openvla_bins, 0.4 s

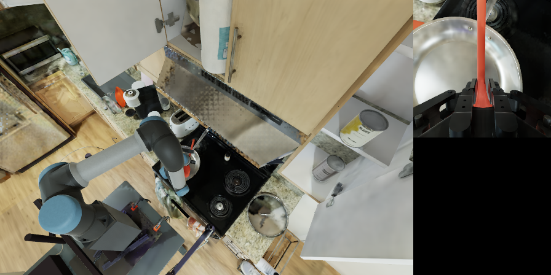R -138 178 1438, 5 17 98, 98 19 -8, 17. Camera 1444, 0 -53 -85

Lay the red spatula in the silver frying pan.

101 118 149 124 130 125 0
